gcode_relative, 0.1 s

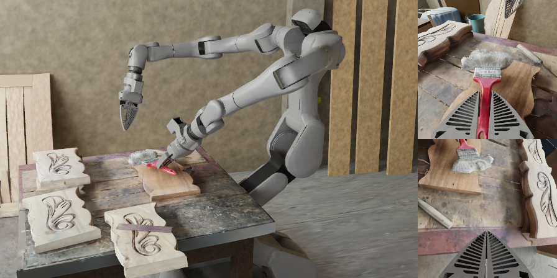R 638 -362 124, 29 34 -89, 95 0 31, 0. L 564 -36 71, 36 -62 -70, -89 -46 -5, 22. Camera 1000 1686 821, -32 -88 -34, -94 34 0

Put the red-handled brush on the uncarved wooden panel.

T2 G91 G1 X-4.7 Y1.9 Z1.6 A-0.2 B-0.4 C-0.2 S0.0
